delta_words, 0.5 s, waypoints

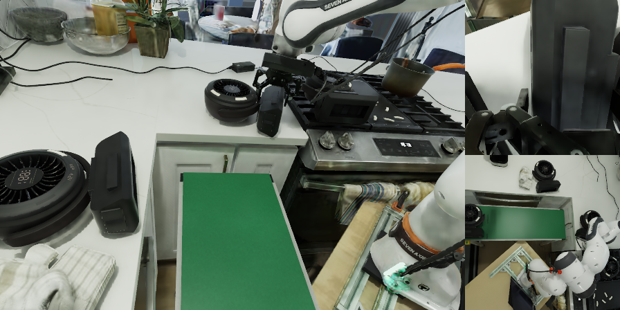R 193 387 772, 1 100 0, -98 1 21, 86. Camera 486, 10 63 77, 99 -15 0

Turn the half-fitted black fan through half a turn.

R left 2 up 20 away 1 ccw 1 close 49
